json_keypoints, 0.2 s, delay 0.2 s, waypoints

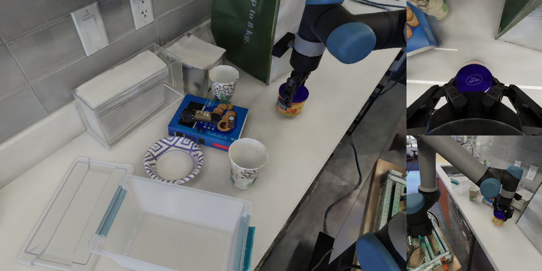R 482 -148 61, -1 1 -100, 18 -98 -1, 81. Camera 223 471 607, 46 -44 -77, -69 -72 0
{"arm": {"points": [482.6, -149.1, 181.1, 473.0, -98.8, 61.4, 490.7, -198.1, 60.8]}}

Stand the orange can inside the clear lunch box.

{"arm": {"points": [485.4, -139.2, 192.7, 480.0, -109.0, 72.8, 490.7, -168.9, 72.7]}}
